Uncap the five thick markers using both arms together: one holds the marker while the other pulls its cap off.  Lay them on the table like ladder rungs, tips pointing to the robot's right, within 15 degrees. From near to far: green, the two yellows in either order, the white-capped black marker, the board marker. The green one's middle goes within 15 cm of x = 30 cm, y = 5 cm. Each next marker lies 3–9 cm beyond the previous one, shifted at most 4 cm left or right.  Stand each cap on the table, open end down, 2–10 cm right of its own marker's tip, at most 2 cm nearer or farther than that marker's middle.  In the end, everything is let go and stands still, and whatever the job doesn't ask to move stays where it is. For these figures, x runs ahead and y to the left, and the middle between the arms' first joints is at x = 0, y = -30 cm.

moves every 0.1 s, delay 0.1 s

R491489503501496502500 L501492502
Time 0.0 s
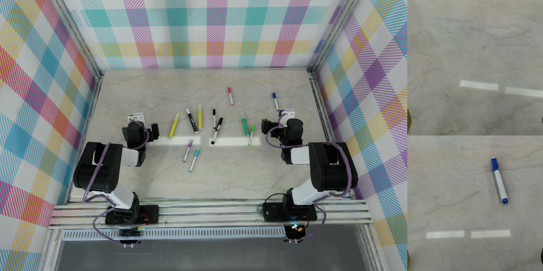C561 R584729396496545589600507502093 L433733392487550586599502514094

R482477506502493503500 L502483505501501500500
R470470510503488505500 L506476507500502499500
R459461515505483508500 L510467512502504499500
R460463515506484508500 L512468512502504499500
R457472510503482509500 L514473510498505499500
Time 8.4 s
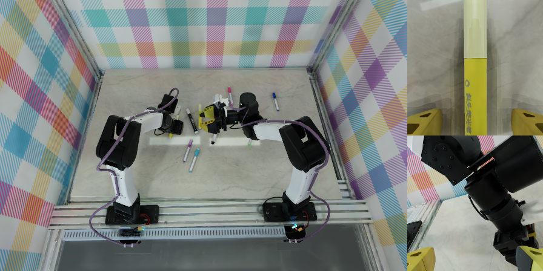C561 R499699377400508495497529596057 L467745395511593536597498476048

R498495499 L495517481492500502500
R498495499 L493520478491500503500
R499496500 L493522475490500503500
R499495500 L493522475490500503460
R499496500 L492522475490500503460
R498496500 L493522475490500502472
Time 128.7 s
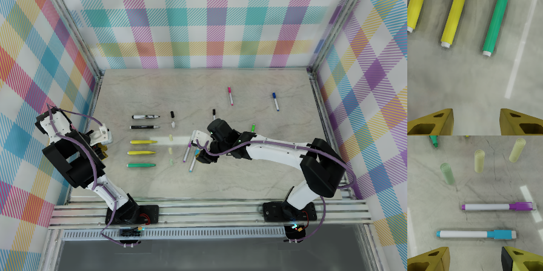C561 R497721353435574519527499596036 L406720352546589501529486405032

L501500499
L501500499
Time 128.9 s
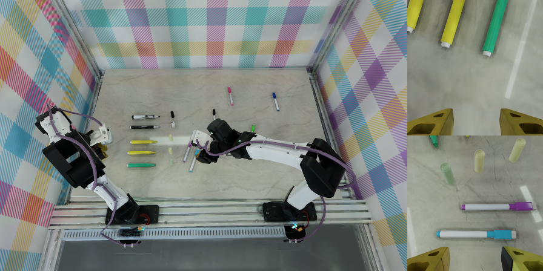C561 R497721353435574519527499596036 L406720352546589501529486405032

done
